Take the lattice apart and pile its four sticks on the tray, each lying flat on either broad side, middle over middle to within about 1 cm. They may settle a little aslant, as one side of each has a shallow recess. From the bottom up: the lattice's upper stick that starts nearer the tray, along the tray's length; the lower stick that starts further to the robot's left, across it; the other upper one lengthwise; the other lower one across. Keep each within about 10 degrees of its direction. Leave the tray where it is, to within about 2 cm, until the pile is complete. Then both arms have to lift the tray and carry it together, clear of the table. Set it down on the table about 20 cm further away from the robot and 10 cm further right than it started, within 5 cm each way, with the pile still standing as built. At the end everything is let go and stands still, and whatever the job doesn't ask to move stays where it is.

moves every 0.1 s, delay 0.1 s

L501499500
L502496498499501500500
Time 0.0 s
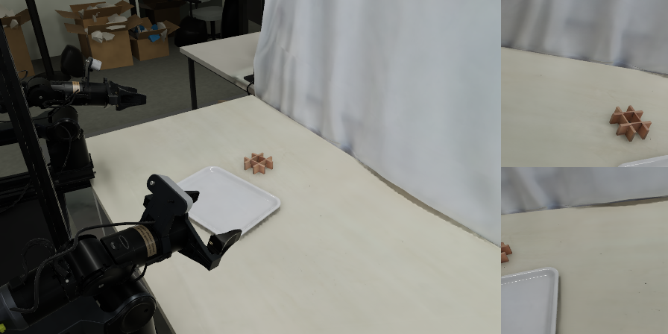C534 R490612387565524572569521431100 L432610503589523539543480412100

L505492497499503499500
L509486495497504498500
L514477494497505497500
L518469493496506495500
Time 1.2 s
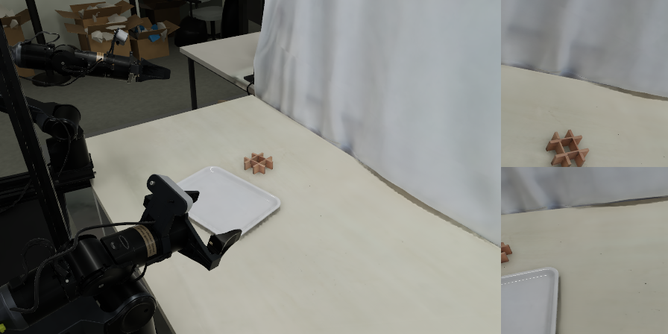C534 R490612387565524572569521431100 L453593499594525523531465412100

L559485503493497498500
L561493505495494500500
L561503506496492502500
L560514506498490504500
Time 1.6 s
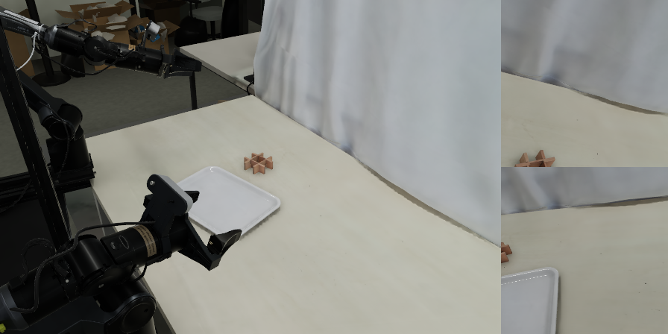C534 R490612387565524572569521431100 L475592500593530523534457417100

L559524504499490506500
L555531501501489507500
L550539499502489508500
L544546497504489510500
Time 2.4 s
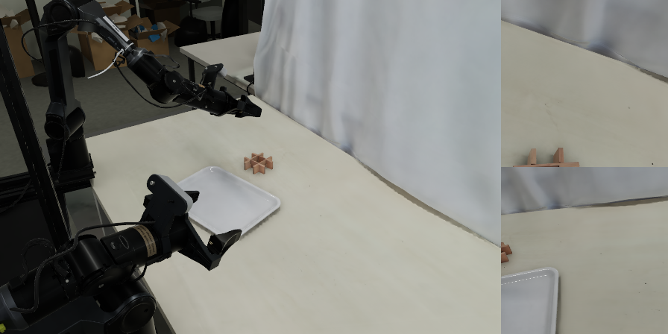C534 R490612387565524572569521431100 L503622499576549542560472425100

L510552493508490512500
L505548493508491512500
L501542493508492511500
L499536494507494509500
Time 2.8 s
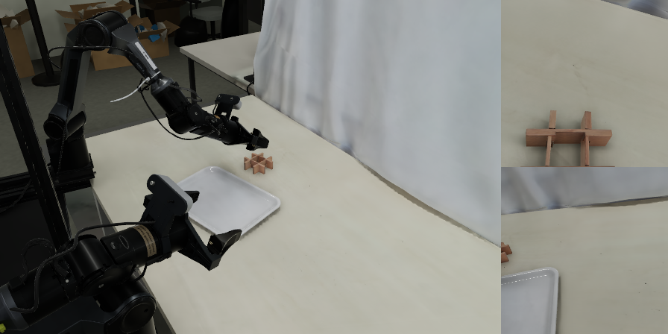C534 R490612387565524572569521431100 L505641496563556554570488430100

L498528495506495507500
L499520496505496505500
L500511497504498503500
L501503498503499501500
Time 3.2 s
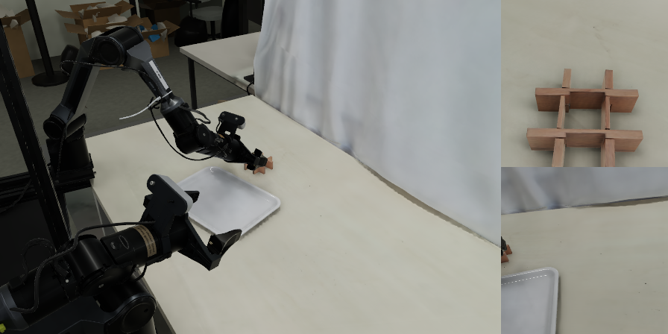C534 R490612387565524572569521431100 L503652495554558560574500433100

L502498499
L503496499
L503497499
L503497498
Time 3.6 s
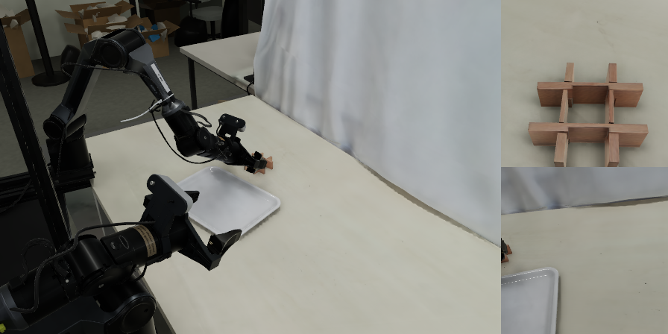C534 R490612387565524572569521431100 L503652495554558561574501433100

L502497499
L501498499
hold
hold
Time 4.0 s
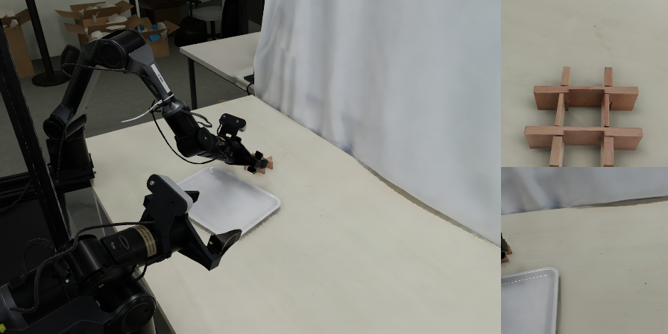C534 R490612387565524572569521431100 L504652495554557562575501433100

hold
L502506503500500500495
L505511505500499500495
L506514507500499500493
L507515508500499499495
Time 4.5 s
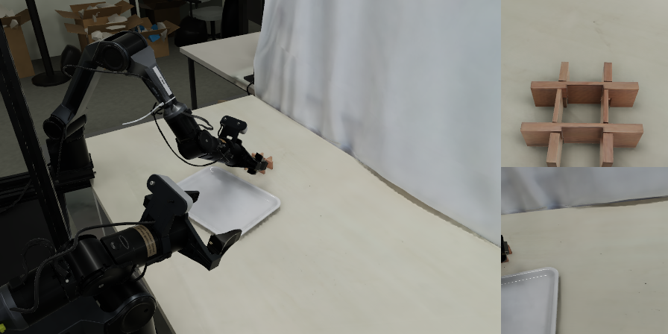C534 R490612387565524572569521431100 L505654495554557562575502433095

L506513507500500499495
L505512506
L504510504
L503509502
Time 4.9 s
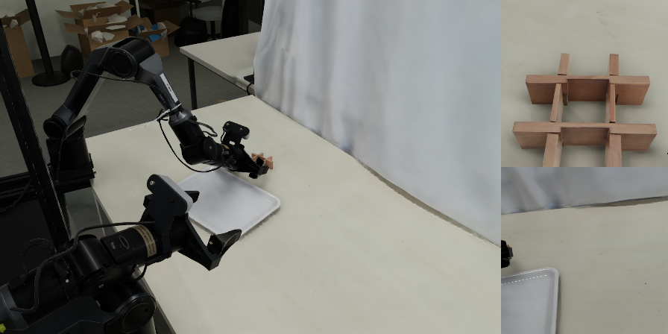C534 R490612387565524572569521431100 L506659497553557563575502434090

L502506501
L502503501
L502501501499500499493
L501500501499500499493
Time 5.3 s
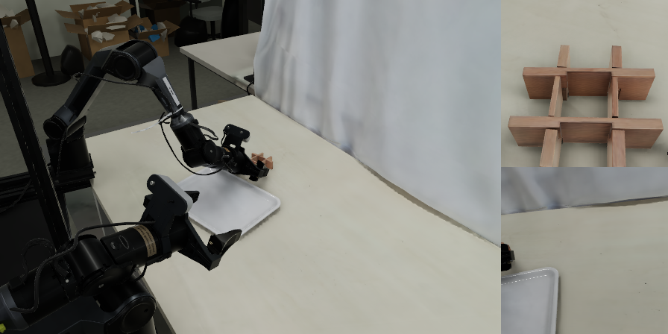C534 R490612387565524572569521431100 L506660497554557563575502434088

hold
hold
hold
hold
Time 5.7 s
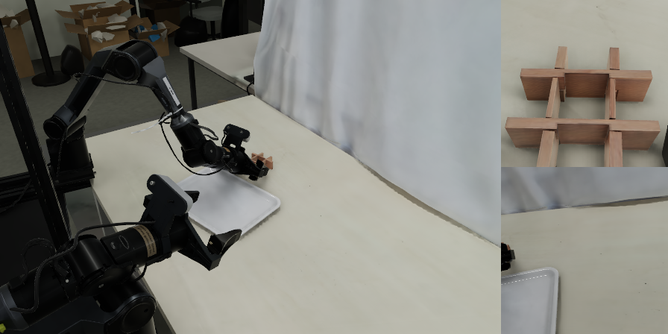C534 R490612387565524572569521431100 L506660497554556562575501434084

L500501500499500500460
L500501500499500500460
L500501500499500500460
L500501500500500500460
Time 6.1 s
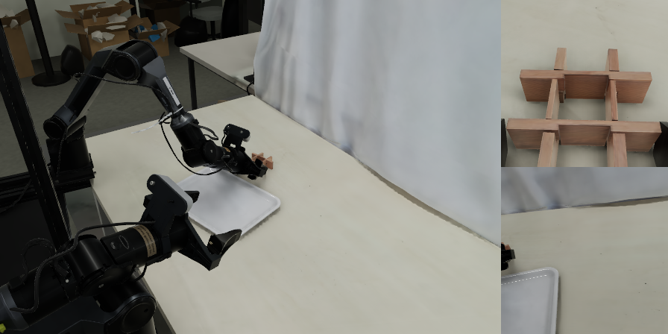C534 R490612387565524572569521431100 L506660497554556562575501434074

L500501500500500501460
L499499500
L499497500
L500493500
L499489500
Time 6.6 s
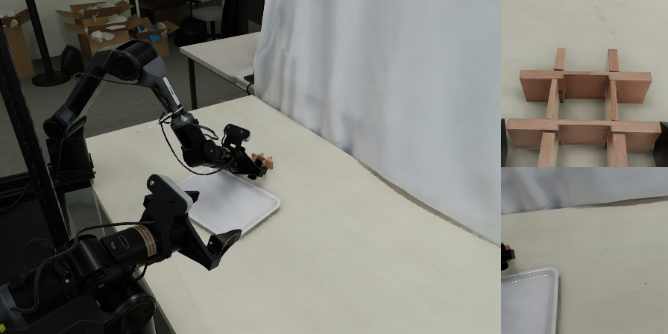C534 R490612387565524572569521431100 L506660497554557562575501434074

L499483500
L499479500
L499476500
L498474501
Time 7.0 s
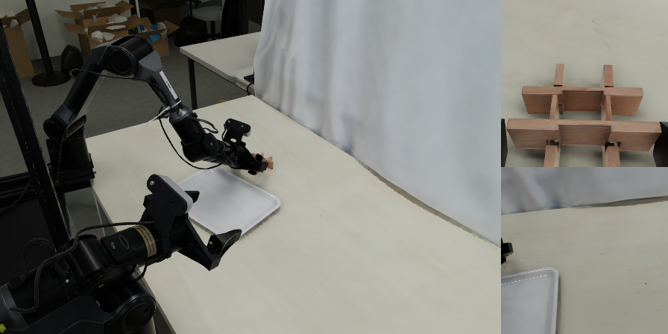C534 R490612387565524572569521431100 L507655497554557562575501434074

L498481501
L498489501
L498496500
L498498500
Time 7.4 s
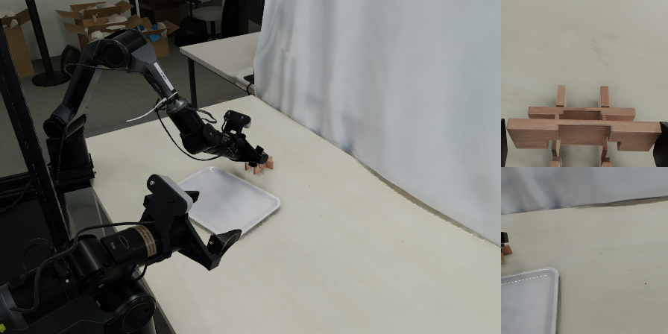C534 R490612387565524572569521431100 L507650497554557562575501434074

L498498500
L499498501
hold
hold
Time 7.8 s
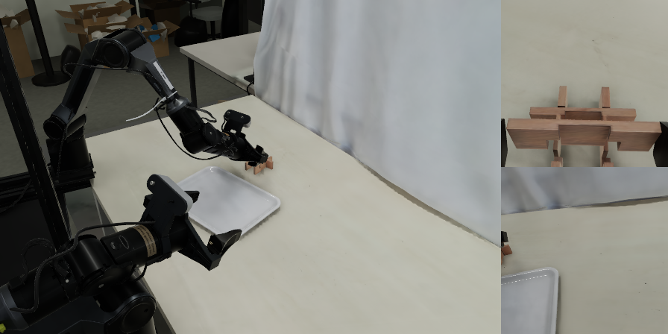C534 R490612387565524572569521431100 L507650497554557562575501434074

hold
hold
R500498501 L499500500500504501490
R500496501 L499499499501508502490
R500492503500499500500 L500498497502515504490
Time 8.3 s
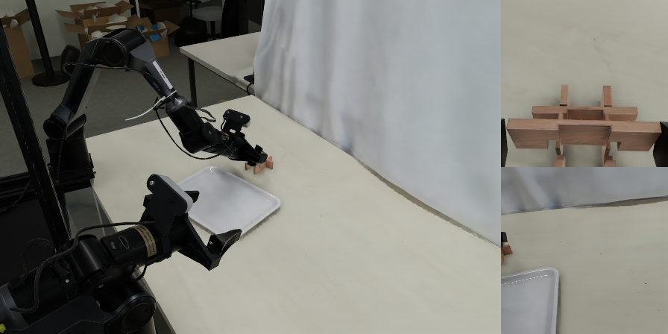C534 R489612388564524573570521431100 L506650497554557561574501433074

R500489504500498500500 L502497495503520506490
R501484506 L501497493503524507490
R502479507502498499500 L500497491504525508490
R503474508502498499500 L499497489504526508490
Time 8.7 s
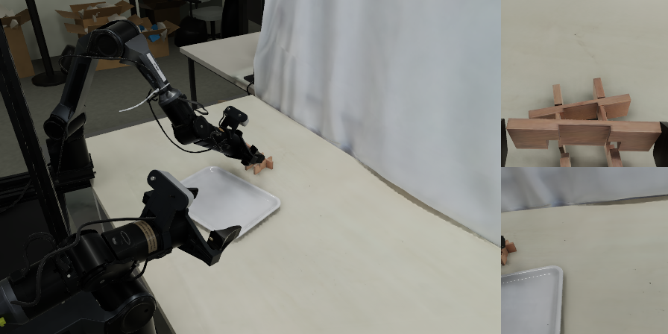C534 R489610389563526573571521432100 L505649496562560551559507420074

R504471510503497499500 L498497487504526508490
R505468512503497498500 L497497485504525508490
R506466514503497498500 L496498484504525508490
R508465515503497498500 L494499483505525508490
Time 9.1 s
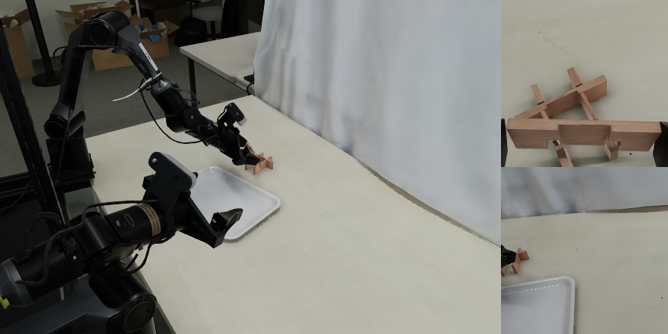C534 R490603392560525576573522435100 L504648493568565535535514407074

R509465516503498499500 L493499482505525508490
R509467517503498499500 L493499482506525508490
R510468518503498499500 L492500482507525508490
R511469520503498499500 L491500481507525508490
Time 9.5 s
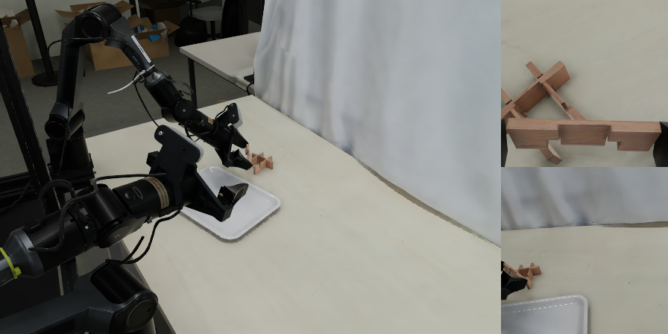C534 R492594397557524578575523438100 L501647488569569519507520402074

R512469521503498498500 L491501481508524509490
R512470521502498498495 L490501481508524509490
R513471522502498498495 L490501482509524508490
R513473523502498499500 L491501482509523508490
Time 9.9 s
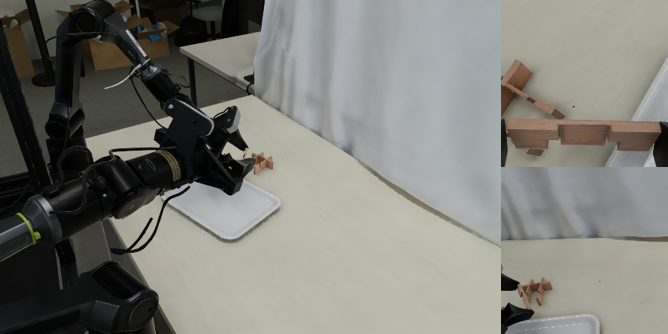C534 R495587403555523580577523441097 L498647482566575507479527406074

R514475524502499499500 L491502482510523508490
R514476525 L491502483510522508490
R515477525502499498500 L493500483511523507490
R515479526 L495499482512523506490
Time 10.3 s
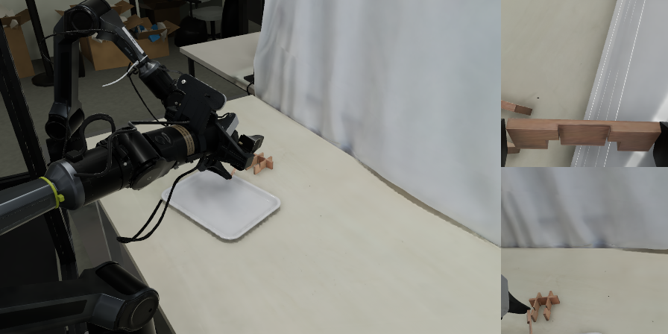C534 R499580411553523582578524443095 L493649477558581498451533419074

R515481527502499499500 L495499481512523505490
R515482528502499499495 L495499482512522506490
R515483529502499499495 L495499483513522506490
R515485529 L496500484513521506490
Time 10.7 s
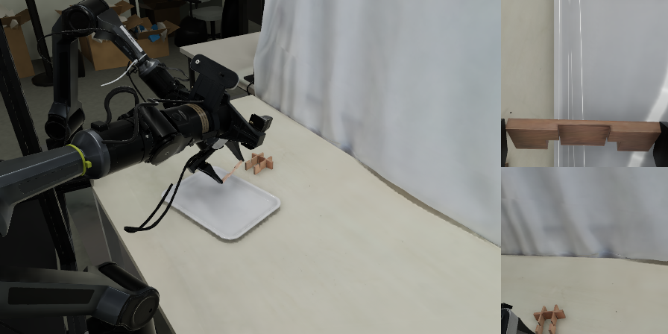C534 R502576419552523582579524444092 L490650473552585495432538437074

R515487529 L496501485514521505490
R515490530501500499500 L496501485514520505490
R515491530 L496503486514520505490
R514493530500500499500 L496504487514520506490
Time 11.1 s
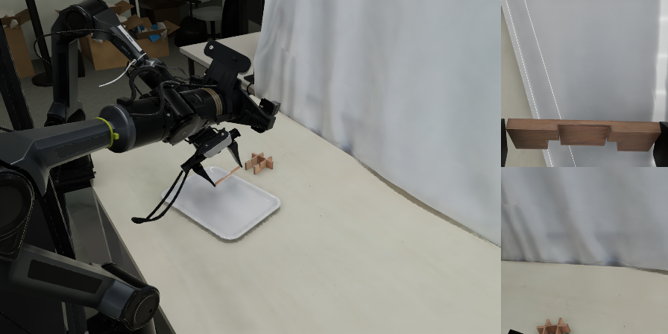C534 R507575428551524583579524444091 L488650469545589497418541460074

R514495531 L496506487515520506490
R513495531500501499500 L495507488516520506490
R513497531 L496508489517520506490
R512499531500501499500 L496508490517520506490
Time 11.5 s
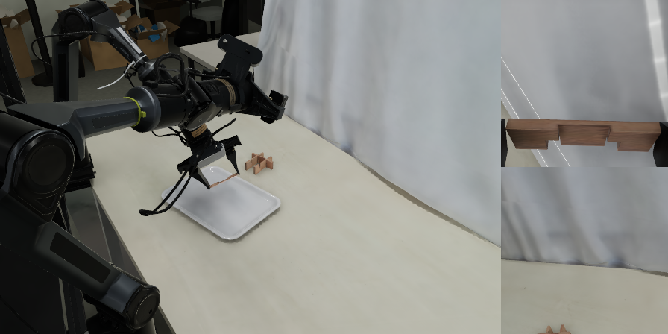C534 R510576438550526583580524444091 L486651465540592502409539486074

R511501530499501500500 L497508491517519506490
R511502530 L497509492518519505490
R511504529498502499500 L498509492518519505490
R510506529 L498509493519519505490
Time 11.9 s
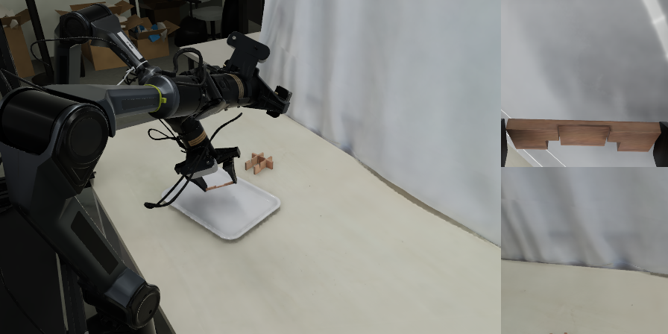C534 R513578447549528582580523444091 L484653463535593510407534512074

R510508529498502499500 L498509494519518505490
R507504520 L500506496513512503490
R506504517 L500507497514512503490
R506504516499501499500 L501507497514512503490
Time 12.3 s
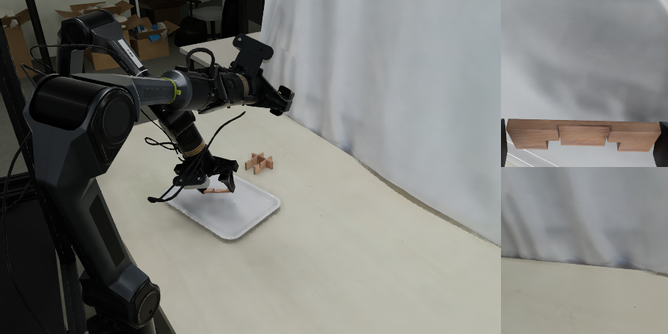C534 R515582455550531581579522443091 L483655461534592519410526534074

R505502514 L501506497512511503490
R505502514 L501506497513511503490
R504502512500501499500 L501506498513511503490
R504501512 L501506498514511502490
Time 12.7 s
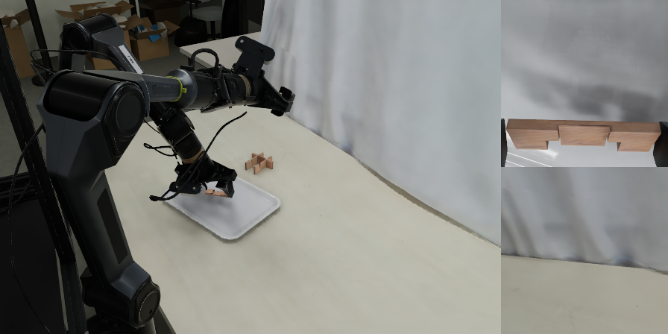C534 R516585459550532580579521442091 L483656461534590526414519547074

R504499508 L501505499510508502490
R504499508500501500500 L502505499511508502490
R504499508 L502506499512509502490
R503500509 L502507499513510502490
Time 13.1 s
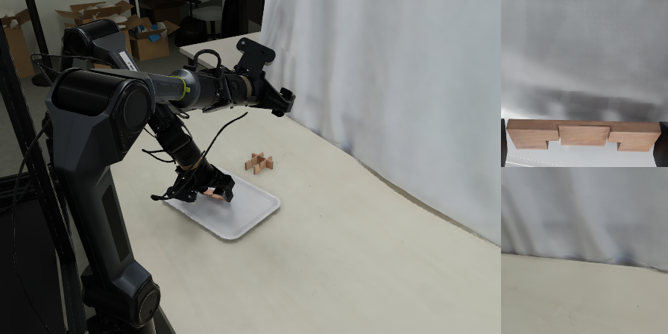C534 R517586461551533580578521442091 L483658460535588533418511557074

R502501508 L502506499513510502490
R502500508 L502506500513509502490
R503498506 L502504500509506501490
R503496505 L502502500506504501490
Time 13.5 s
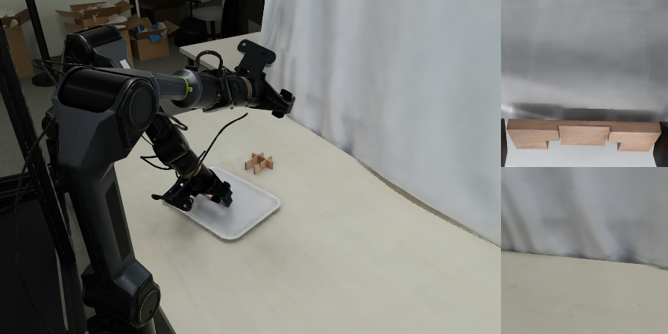C534 R517588463550534579578521441091 L482660460536584539424502565074

R503495503 L503501499503502500490
R502495503 L502501499
R502495503 L502501499
R502495503 L502501499
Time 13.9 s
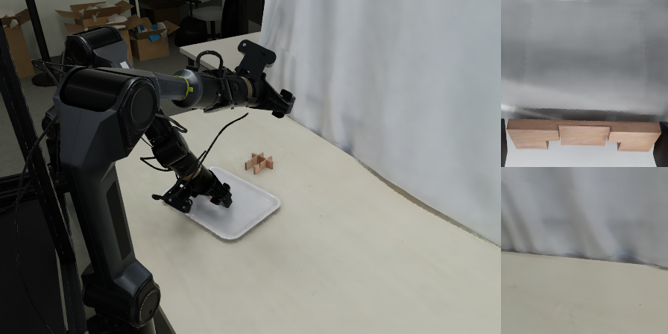C534 R517588463550534579578521441091 L483660460537584540426500567074

R502496502
R501498501
hold
hold
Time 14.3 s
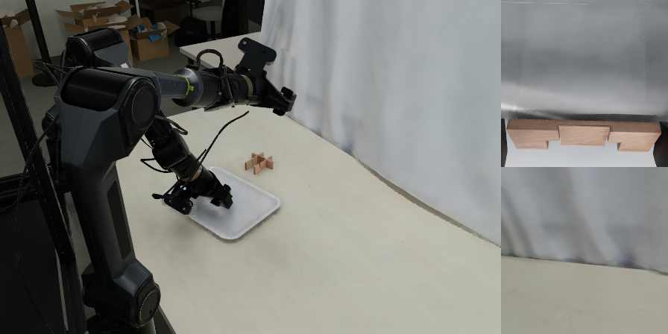C534 R517587464551533580578520441091 L483660460537583541426499567074

hold
L500501500
L499502500
L499503500
L499503500
L499503500
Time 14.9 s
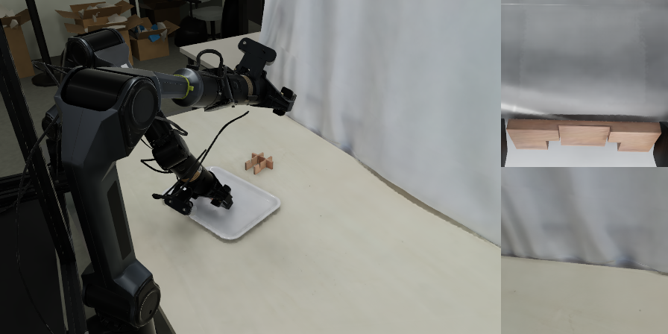C534 R517587464551533580578520441091 L483660460537583542426499568074

L499502500
hold
hold
L499501500500499500516
L499501500500500500516
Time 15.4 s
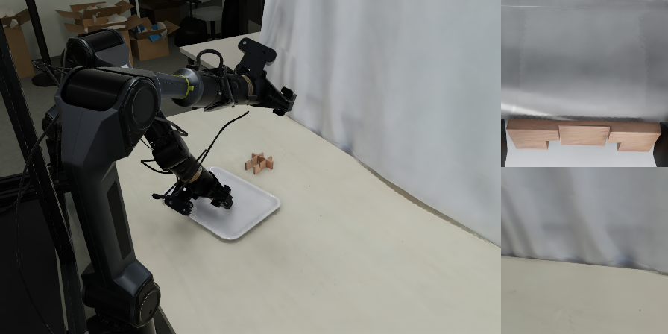C534 R517587464551533580578520441091 L483661460537583542426499567075

L499501500500500501514
hold
hold
hold
